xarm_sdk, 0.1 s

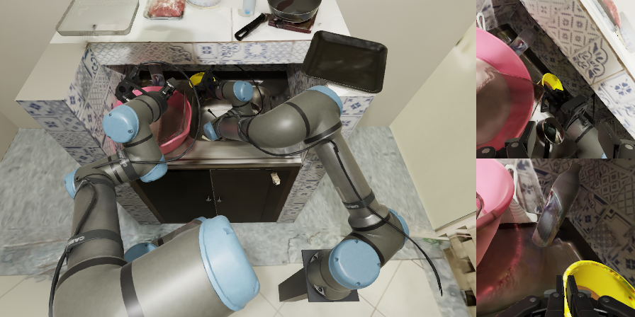R 789 209 249, 55 72 -43, 83 -40 39, 8. L 512 245 486, 86 -14 -48, 29 -65 71, 70. Camera -116 42 1085, 53 -2 -85, -2 -100 2
right.set_servo_cartesian([789.1, 208.6, 249.4, 138.0, -54.4, 100.7])
right.set_gripper_position(76)
left.set_servo_cartesian([512.2, 244.6, 485.7, 124.2, -31.1, 61.3])
left.set_gripper_position(682)

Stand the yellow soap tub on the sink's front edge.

right.set_servo_cartesian([744.5, 163.2, 259.7, 136.3, -54.3, 97.1])
right.set_gripper_position(4)
left.set_servo_cartesian([512.3, 244.6, 485.9, 124.2, -31.2, 61.3])
left.set_gripper_position(676)
